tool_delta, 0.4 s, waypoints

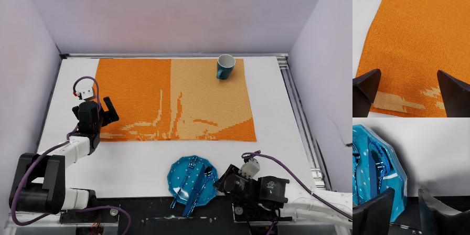R 174 933 256, -28 80 53, 80 50 -32, 36. L -287 868 533, -12 47 87, 95 -19 24, 85. Camera 964, 1 86 51, 100 -1 0

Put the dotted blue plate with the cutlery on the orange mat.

R494492510502497499501 L500500500
